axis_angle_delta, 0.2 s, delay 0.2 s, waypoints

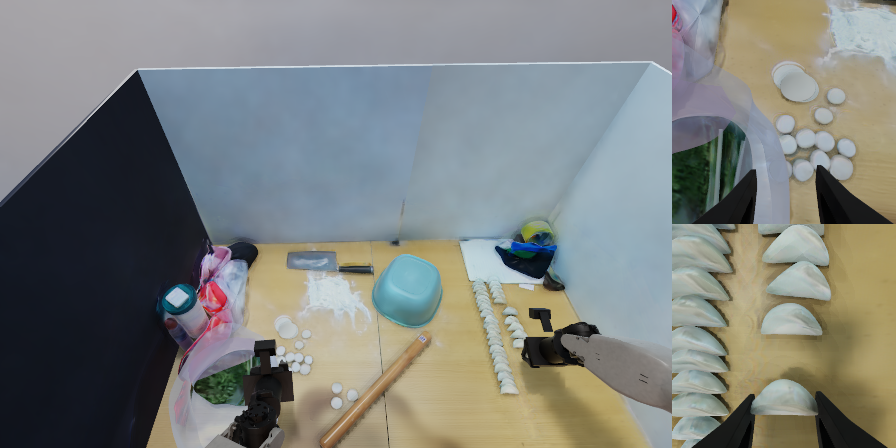R 502 -453 49, 26 1 -97, 0 -100 -1, 37. L 450 211 125, 76 7 -64, 8 -100 0, 36. Base. Camera 157 61 926, 68 0 -73, 0 -100 0

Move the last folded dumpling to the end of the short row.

right position: 1.6 -0.3 0.1; rotation: 0.36 0.11 -0.92 2.2; gripper: 3.4
left position: 0.0 0.1 0.0; rotation: 0.47 -0.32 0.82 0.5; gripper: 3.6
base: 0.0 0.0 0.1
